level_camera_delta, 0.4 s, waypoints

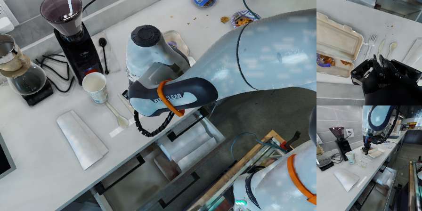R -75 738 420, -14 98 11, -65 -1 -76, 16. Camera 836, 0 89 45, 100 0 0

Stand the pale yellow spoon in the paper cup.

R410516469503519502501
